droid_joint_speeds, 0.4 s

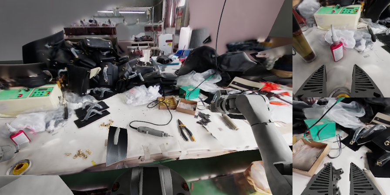R joints -69 -24 8 -101 27 -67 -12, 440 -443 80, 75 -20 -63, -19 -98 8, 52. L joints 118 24 -50 -124 -48 59 13, 134 669 76, 66 43 -61, 50 -86 -6, 84. Base. Camera -238 23 581, 86 0 -51, 0 -100 -1

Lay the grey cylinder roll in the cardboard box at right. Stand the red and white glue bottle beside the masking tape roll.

[-0.37, -0.38, 0.24, -0.07, 0.13, 0.22, 0.51, 0.48, -0.19, -0.22, 0.22, -0.02, 0.14, -0.22, 0.33, 0.29, 0.000, 0.000, 0.000]
